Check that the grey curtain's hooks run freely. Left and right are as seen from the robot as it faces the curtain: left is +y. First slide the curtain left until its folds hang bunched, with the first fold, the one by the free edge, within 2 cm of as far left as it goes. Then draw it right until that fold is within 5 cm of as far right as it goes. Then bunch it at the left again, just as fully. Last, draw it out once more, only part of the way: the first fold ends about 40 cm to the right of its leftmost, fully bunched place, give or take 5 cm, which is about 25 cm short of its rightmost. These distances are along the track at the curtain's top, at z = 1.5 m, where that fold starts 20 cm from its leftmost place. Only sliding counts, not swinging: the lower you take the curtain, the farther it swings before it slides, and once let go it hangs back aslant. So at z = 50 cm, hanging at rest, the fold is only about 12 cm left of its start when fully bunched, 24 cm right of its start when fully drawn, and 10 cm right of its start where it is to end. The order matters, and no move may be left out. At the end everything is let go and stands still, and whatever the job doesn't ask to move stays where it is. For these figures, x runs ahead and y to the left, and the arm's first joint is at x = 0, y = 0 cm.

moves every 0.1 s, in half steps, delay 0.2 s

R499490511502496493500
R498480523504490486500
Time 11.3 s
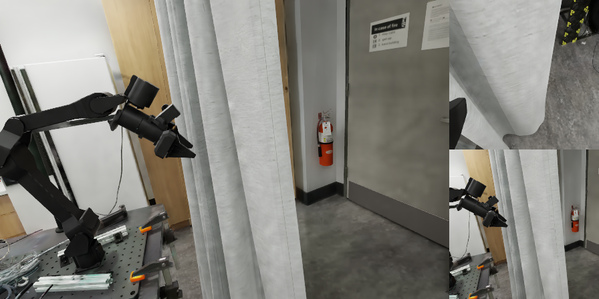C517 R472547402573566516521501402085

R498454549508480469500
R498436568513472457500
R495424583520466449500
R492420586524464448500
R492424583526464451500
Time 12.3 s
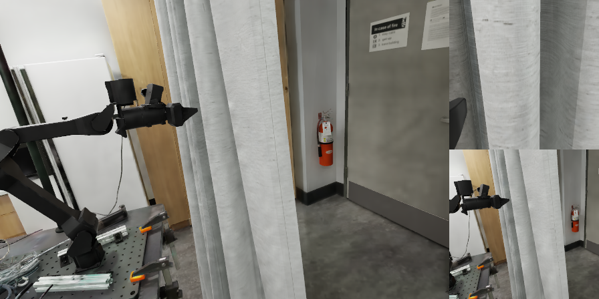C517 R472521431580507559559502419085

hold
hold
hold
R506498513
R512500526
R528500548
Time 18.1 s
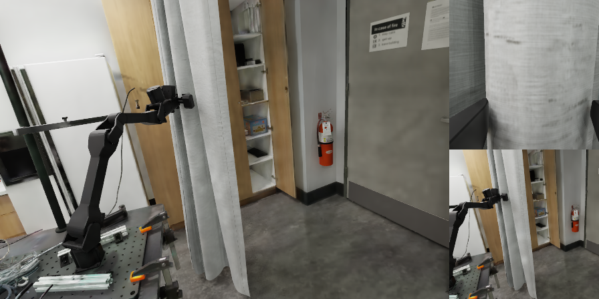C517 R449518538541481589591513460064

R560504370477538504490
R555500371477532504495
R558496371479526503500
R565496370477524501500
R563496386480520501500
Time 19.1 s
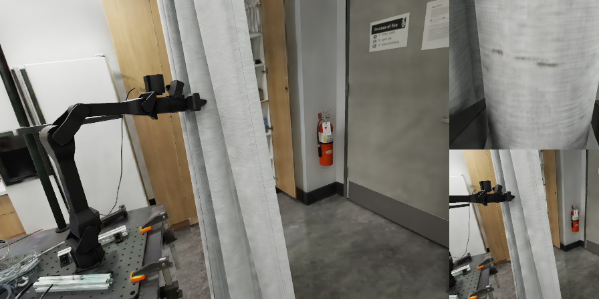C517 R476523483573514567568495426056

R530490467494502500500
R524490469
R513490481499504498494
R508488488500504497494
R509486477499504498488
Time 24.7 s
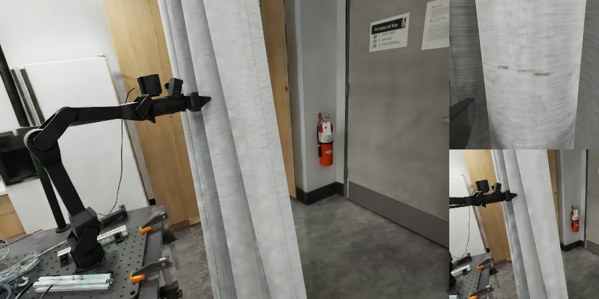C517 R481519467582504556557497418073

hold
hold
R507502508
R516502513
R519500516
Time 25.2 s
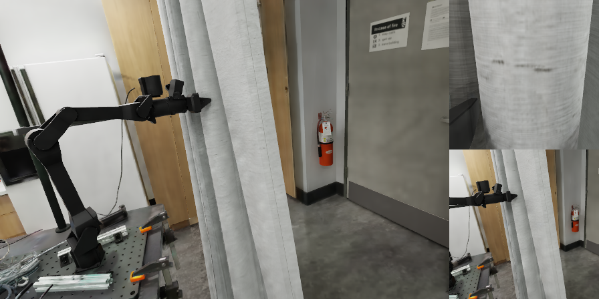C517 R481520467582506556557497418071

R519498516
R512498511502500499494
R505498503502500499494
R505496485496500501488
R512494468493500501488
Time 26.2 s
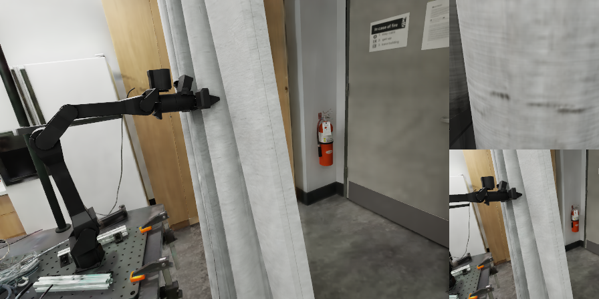C517 R491520456582514555557488418055

R548464377485504495504
R548462377488502495500
R548456380493502495500
R548454377498514491500
R548454377504524489500
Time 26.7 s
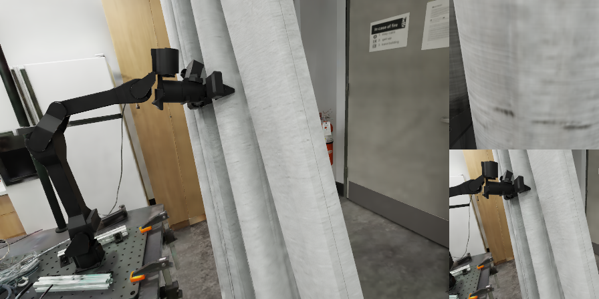C517 R504513424584521550554477419054

R549456376508530485500
R549458376510530481500
R540474400515526484500
R527496430521518490500
R519516452522512492504
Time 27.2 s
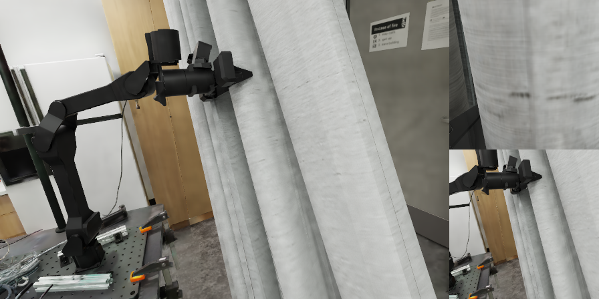C517 R516503396593508536537475410053

R522530452523510493500
R520548456524508498500
R519560457524508498500
R518582466525506502500
R518596469525504505500
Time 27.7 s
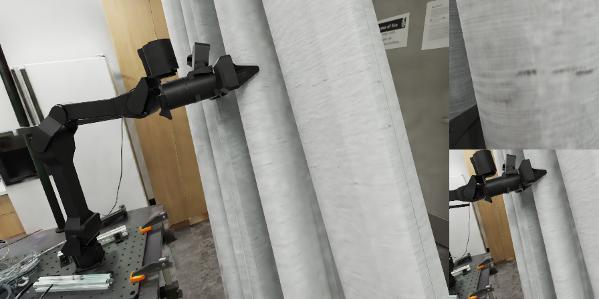C517 R518501386595489529528486405054

R515602474522502507500
R515604477521502509500
R513594484518502508504
R510582487514502507500
R507558489510504505500
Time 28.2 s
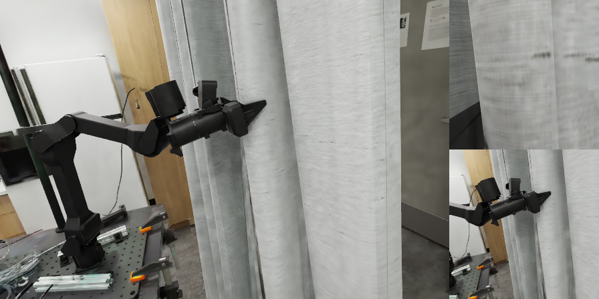C517 R520520382595485527528505404056

R502528487506504500504
R501506489
R500496487
R501496492
R502498493
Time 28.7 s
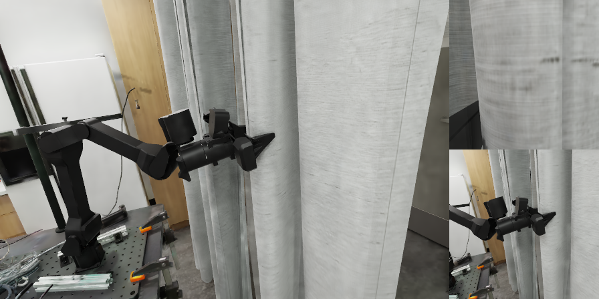C517 R522534381596489526528512405059

R500498494
R500496494
R502498493
R502498496
R499498496
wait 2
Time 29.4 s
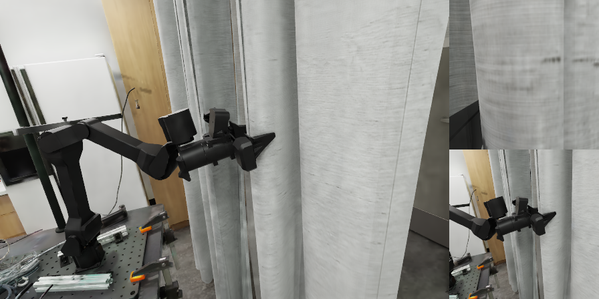C517 R522534380596489526527512404059

hold
hold
R493508514501500502500
R484514527503500503500
R466530561507498505500
R451544584509498508505
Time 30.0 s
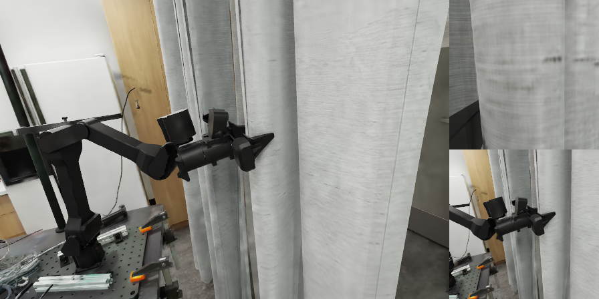C517 R521534382596489525526513404059

R442548605511496509500
R439544616511494509500
R438538619510492512500
R440536620509490513500
R439522626508484509500
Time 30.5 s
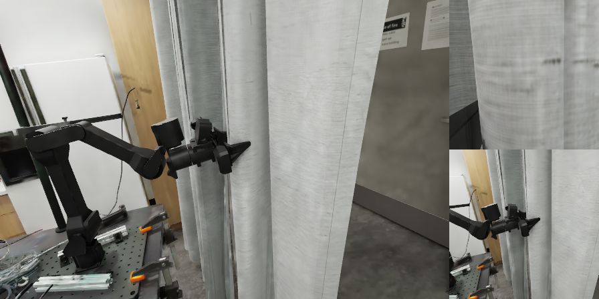C517 R508543404597493524525521406060

R439514629505482506500
R438496630504474499500
R437482633503466492500
R437464633505460488500
R436450634507454486500
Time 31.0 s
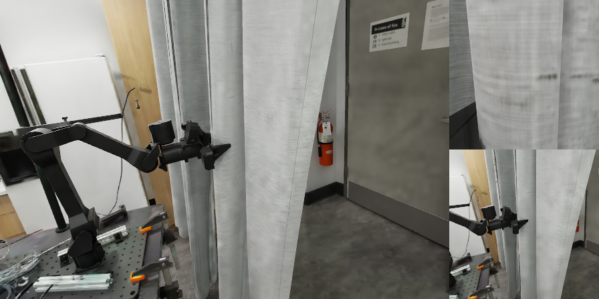C517 R494550432594500534533527410059

R436446634507450486500
R431444635505448485500
R431444635505452485505
R430446636505454488500
R431448635505460488500
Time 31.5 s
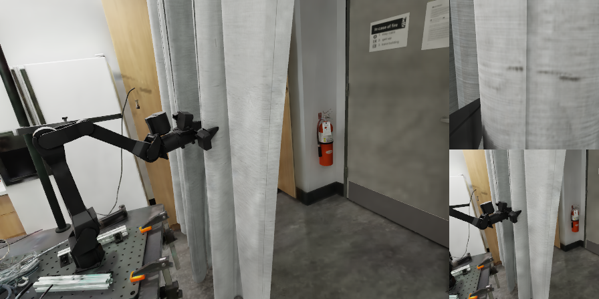C517 R482541463578490562562527426062

R433448631507466486500
R435450630507468486500
R435450627508472488505
R435452627507474489500
R432454627505474488505
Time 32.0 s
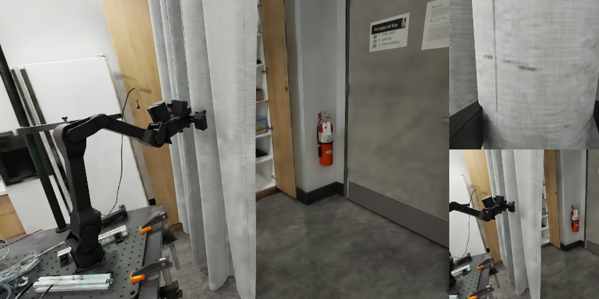C517 R469530496556480580582524448058

R432456627505476488500
R432458627504478489505
R435466621498482491500
R439468613496488493505
R449480591495492494500
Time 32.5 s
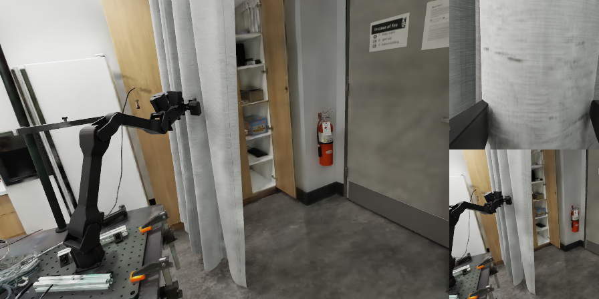C517 R456519527541473587591519463055

R456488572495494497500
R468494549495494497500
R476500534495494497500
R480508520496494498500
R483510514499494498500
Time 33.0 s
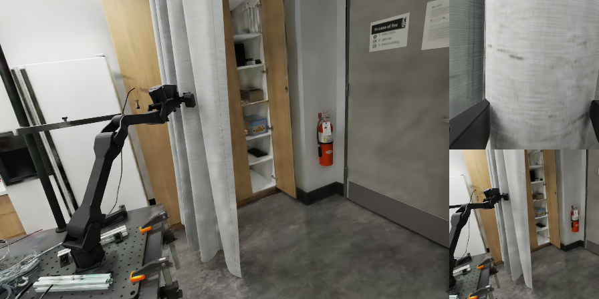C517 R449514544539474588592516464054

R484510511499494498500
R484512511496494498505
R485512510496494498500
R484512511497494500500
R487510509
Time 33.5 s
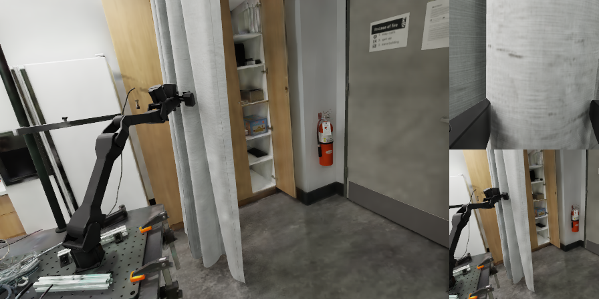C517 R448513544539473588592514464054

R488510508
R494508505
R495510507
R494508505
R494506505
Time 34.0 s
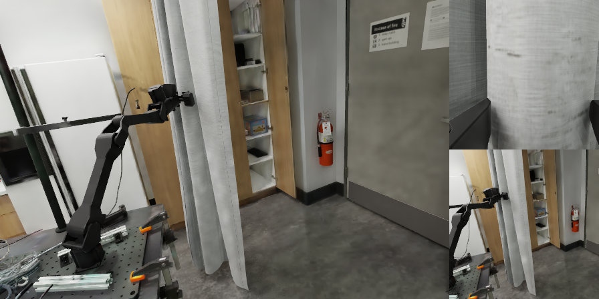C517 R447513545538473589593514465054

R494510505
R494506505
R494508505
R494508505
R494510505
R494508505
R495510507
R501512492496500501504
R508514475493504501500
R526526441486514502514
R539530411481524503505
R550532389475532505500
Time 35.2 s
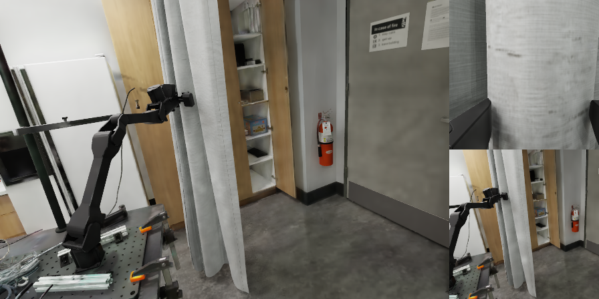C517 R448514541539476589592514463054

R558518377474538504492
R554510375474534504500
R552506374476530502500
R555502377477526504500
R561498377479522503500
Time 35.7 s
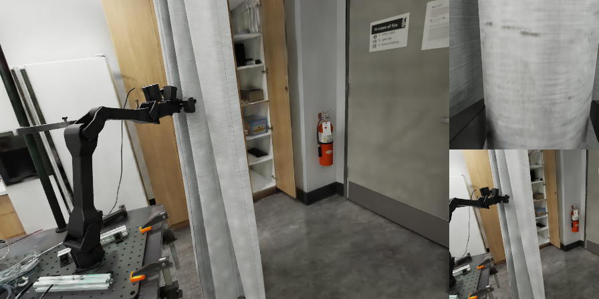C517 R461522512563498578578506437057

R557500391480516501500
R550498405483512502500
R546494440489506502500
R541494470491502502500
R536492477493500501500
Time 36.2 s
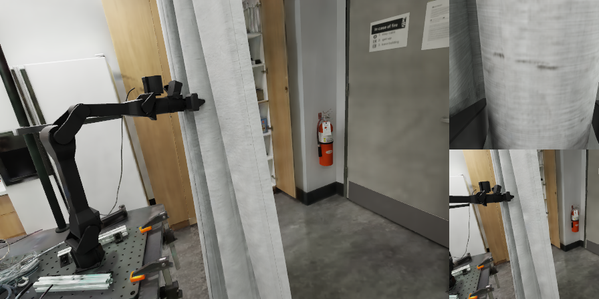C517 R474522484574512566567496426057

R532494473493498501500
R525494471
R519492473496502501500
R511494485497502500494
R503492495499500498494
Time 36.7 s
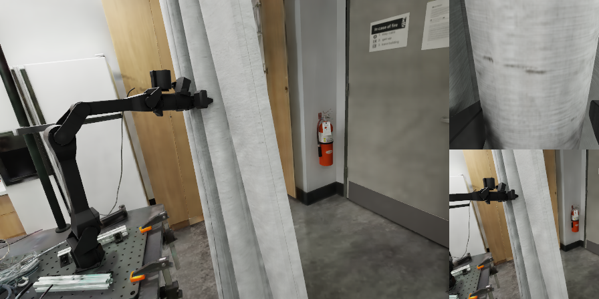C517 R482522478573518566568494427057

R507494481499500498488
R513492466496502498488
R531488426489504499488
R547482392483508502488
R554476372480508501494
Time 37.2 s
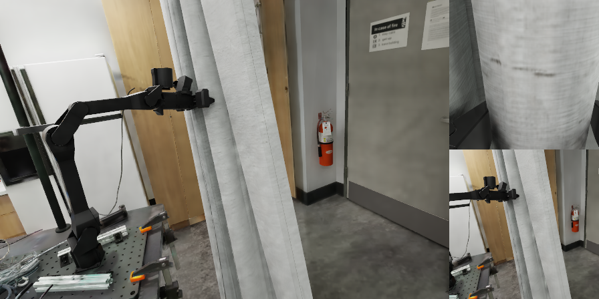C517 R484522473572521566568492427050

R556474365479510500494
R553470368480510498494
R554464369480510498504
R551462378485506497500
R547460386489504493500
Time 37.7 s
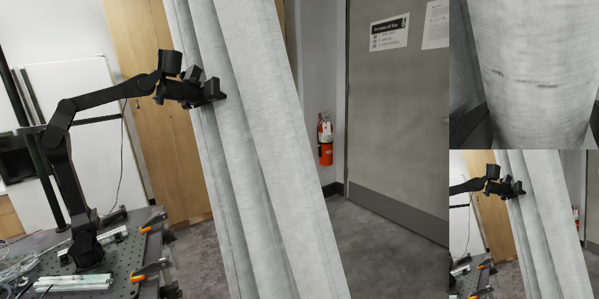C517 R497518442575534557564481426049

R537466408495506494500
R527466430499510493500
R523470438502514493500
R523470438502514493500
R525466434504518489500
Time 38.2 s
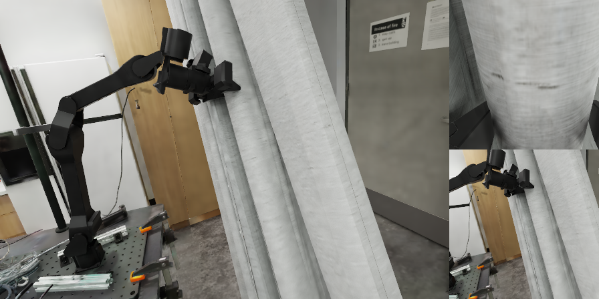C517 R507513420578536551561476424049

R526466433505518488500
R520472446505514488500
R513474454504512489500
R500490487502504496500
R488498513500498503500
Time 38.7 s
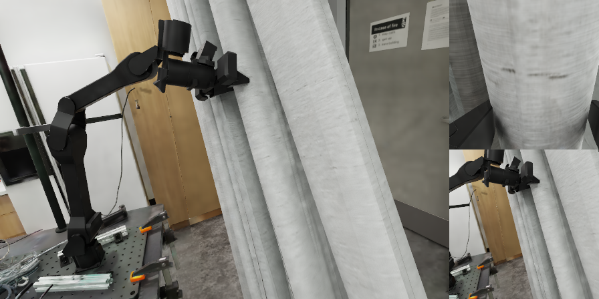C517 R513508406585530543551475418049

R467510554507490502500
R452522583514484498500
R442528605519484494500
R438526612520488493500
R436520610522496492500
